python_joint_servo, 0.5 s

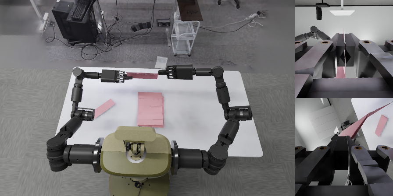R joints -23 54 56 -77 113 75 63, 526 -122 463, 17 93 -31, -39 -22 -89, 0. L joints -136 -92 93 -66 -87 86 -112, 553 83 356, 2 -100 -4, 100 2 0, 1. Camera -142 -41 1379, 46 0 -89, 4 -100 2
right.servo_j([-0.398, 0.948, 0.974, -1.351, 1.980, 1.303, 1.106])
right.gripper.move(0.000)
left.servo_j([-2.380, -1.600, 1.622, -1.143, -1.525, 1.503, -1.954])
left.gripper.move(0.001)

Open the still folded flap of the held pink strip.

right.servo_j([-0.448, 0.936, 1.003, -1.422, 1.958, 1.246, 0.930])
left.servo_j([-2.379, -1.604, 1.621, -1.146, -1.524, 1.503, -1.953])
left.gripper.move(0.000)
